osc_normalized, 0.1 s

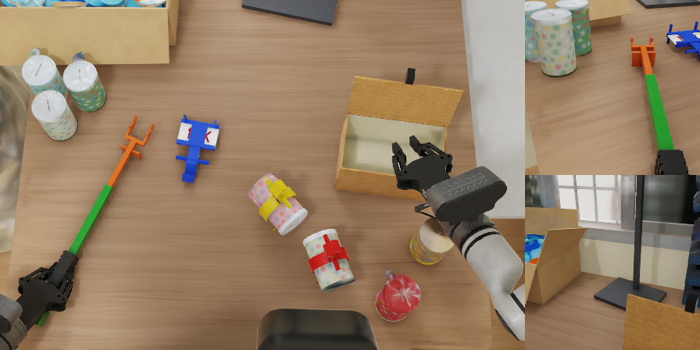R 426 -168 237, 83 35 -44, 38 -92 0, 23. L 274 403 21, 75 -35 -57, -42 -91 1, 23. Camera -6 51 1324, 34 0 -94, 1 -100 0

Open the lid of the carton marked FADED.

[0.000, 0.000, 0.000, 0.000, 0.000, 0.000, 0.29, 0.000, 0.000, 0.000, 0.000, 0.000, 0.000, -0.35]
